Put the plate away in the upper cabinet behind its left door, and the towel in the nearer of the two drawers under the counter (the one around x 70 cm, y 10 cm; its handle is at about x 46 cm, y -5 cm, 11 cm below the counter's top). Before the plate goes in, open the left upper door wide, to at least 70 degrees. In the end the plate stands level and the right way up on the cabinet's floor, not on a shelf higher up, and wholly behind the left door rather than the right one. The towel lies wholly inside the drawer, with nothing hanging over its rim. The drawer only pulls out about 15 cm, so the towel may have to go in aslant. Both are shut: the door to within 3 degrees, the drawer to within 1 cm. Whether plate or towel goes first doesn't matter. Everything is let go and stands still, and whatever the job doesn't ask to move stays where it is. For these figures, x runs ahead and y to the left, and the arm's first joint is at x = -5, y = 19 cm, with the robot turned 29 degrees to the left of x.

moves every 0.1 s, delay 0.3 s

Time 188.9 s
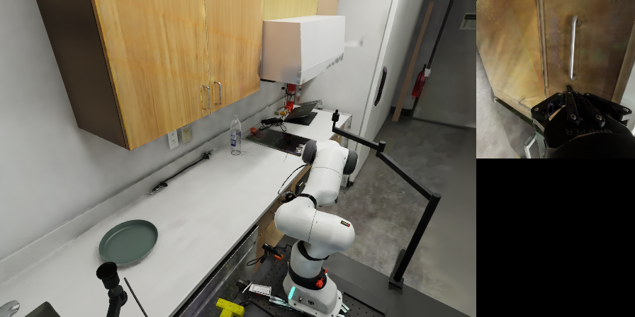C531 R566771575428550549459414529000e592635484

R517430459504494492514
R501423461506491489508
R485419464507489486512
R476418466508488482500
R474420467508488479512
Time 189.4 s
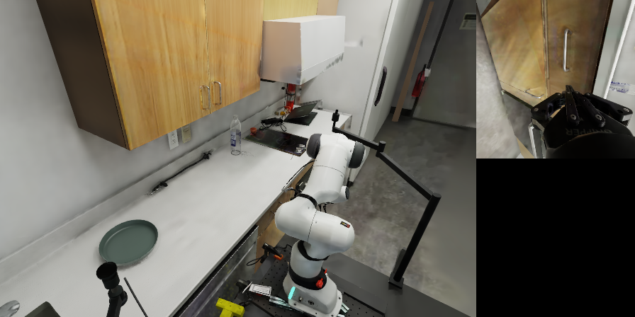C531 R578755567431553549453415526012e591622477

R474421467508487478508
R475422466508487478513
R477424466509488479506
R478425467509489480511
R477427467509489481506
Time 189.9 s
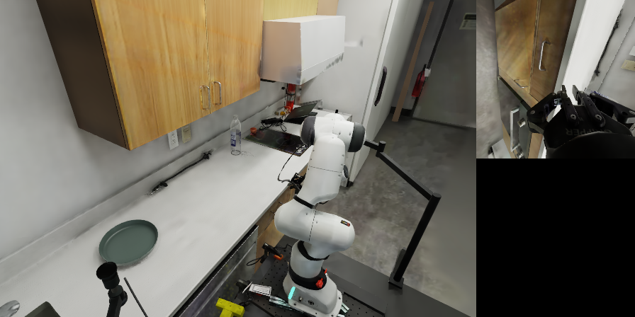C531 R569726562436562545434426510022e579598460

R475428468509489483513
R473429470509489484508
R472431471509489485509
R471433472509489485500
R470434472510489487500
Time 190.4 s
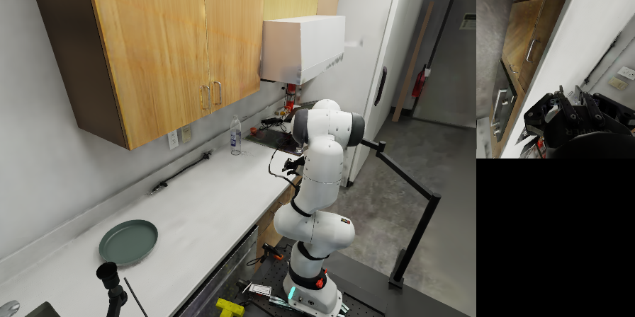C531 R560699556443569545420440492040e567584437

R469435473510489488500
R467437474511489489500
R465438474511489490500
R462440473510488492500
R461441473510487493500
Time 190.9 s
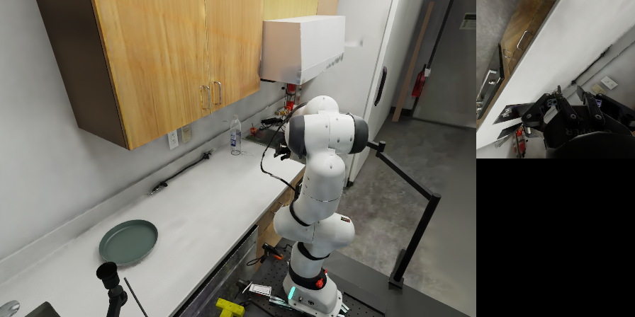C531 R547673551447571546415454474043e560580415

R460442474510487494500
R460442476510487494500
R459441478510486495500
R458440480510486495500
R458440482510486495500
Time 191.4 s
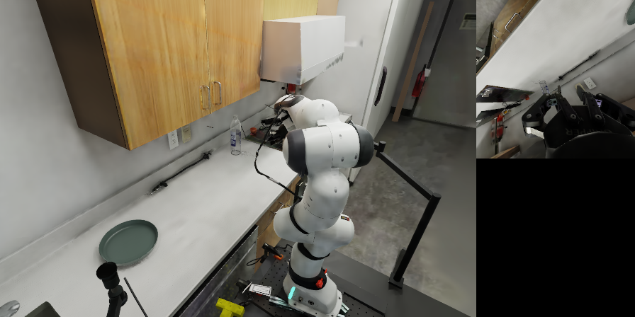C531 R531649544444568548418464456043e557582398

R457440483510487495500
R457441484510487495500
R457441484510486494500
R457441485510486494500
R457441486510486494500
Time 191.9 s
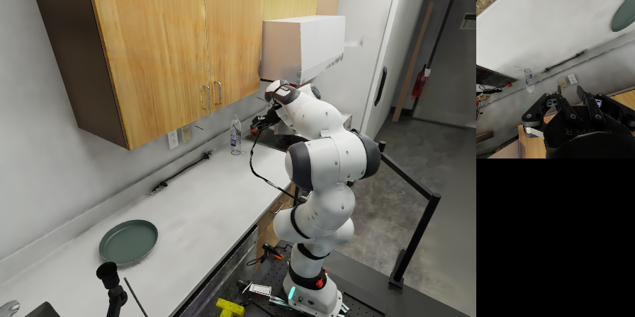C531 R514625538438563547426473438043e557584389

R457442487510487495500
R456442487510487495500
R456443488510487495500
R455443489510486494500
R454443491510486494500
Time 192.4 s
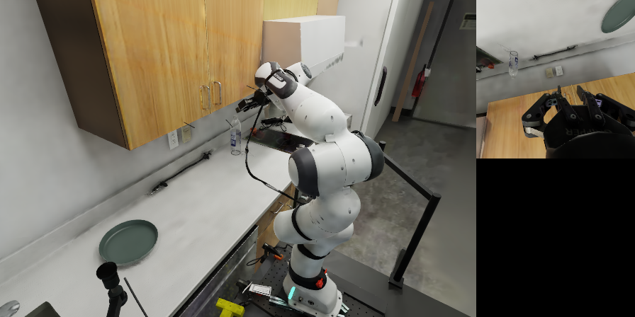C531 R497602532432559544437485424043e559584387

R454443494510486494500
R467462501507490495500
R480480506504494496500
R490496510501497496500
R495503510500498496500
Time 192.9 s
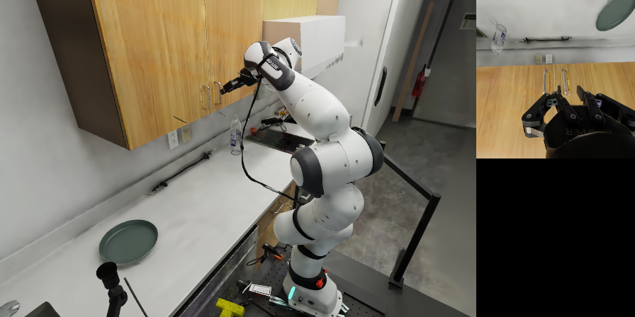C531 R481579525428555541449497414043e559584389

R496504508500498496500
R496504506500499497500
R497502505
R498502503
R500501502
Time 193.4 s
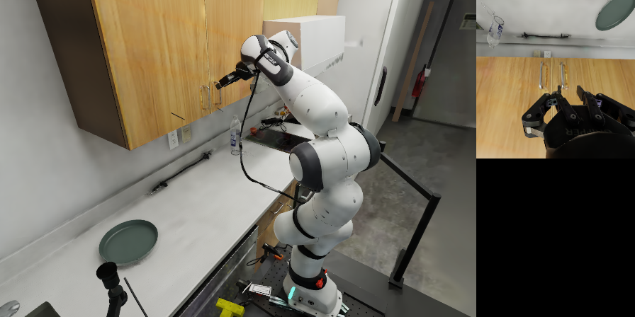C531 R479578527428556540451499413043e559583393

hold
R502500500
R502500500
hold
hold
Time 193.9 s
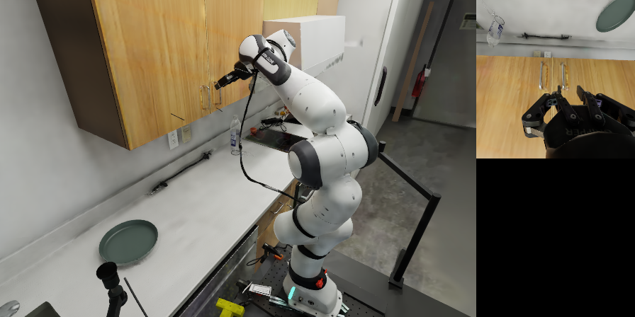C531 R478578528428557540451499413043e559582394

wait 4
R491510504
R482521510
R482521511
R479525516
R479524518
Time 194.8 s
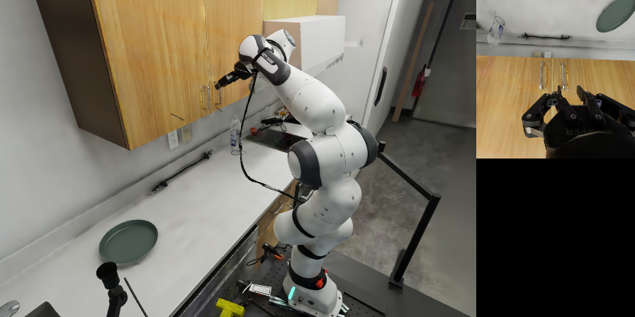C531 R477579528429558539452499413043e558582395

R480522518
R484516514
R486513511
R487511510503500502500
R487510509503499502500
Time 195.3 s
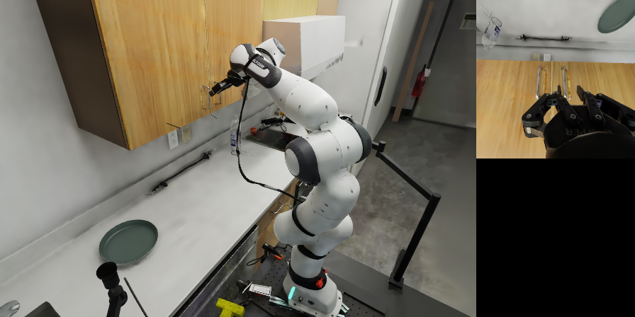C531 R471588532429559539451498413043e557581399

R487510508503499502500
R488510507502499502500
R489509507
R489509506502500502500
R489508506503500502500
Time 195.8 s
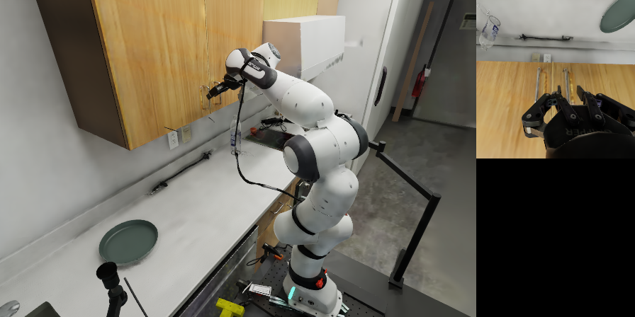C531 R468591535429559539451499413043e556581401

R490507505503500502500
R492505504503500502500
R494503503
R495502503
R495502502
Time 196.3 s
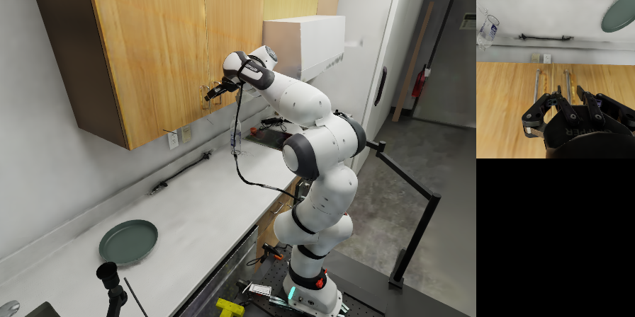C531 R466593536429559539451499413043e556581403

R495502502
R496502501
R498502501
hold
hold
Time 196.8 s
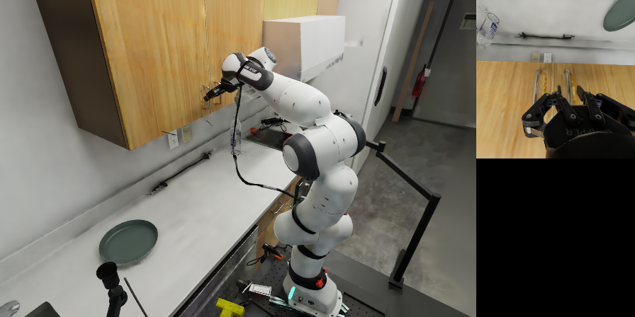C531 R465594537429558540451500413043e556581403

hold
hold
hold
hold
R500499499499499500460
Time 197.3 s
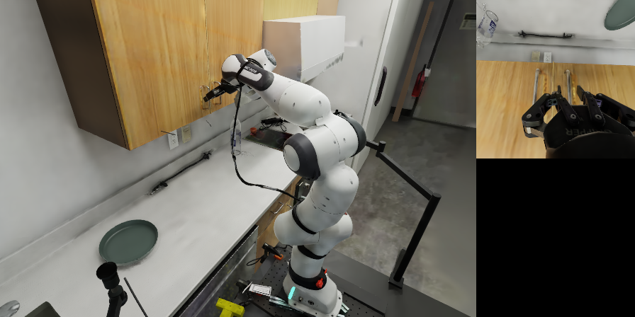C531 R465594537428557541451500413043e556581403

R500499500499499500460
R500499500499499500460
R499500499499499500470
R499500499499499499480
R499500499500499499490
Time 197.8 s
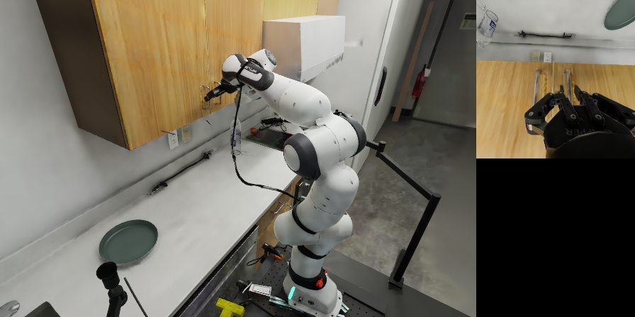C531 R465594537428557541451500413021e556581403

R500500500500500499492
R500500500500500499492
R500500500500500499492
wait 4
R505500496500501500492
R511500491500503500492
R522500482500505500492
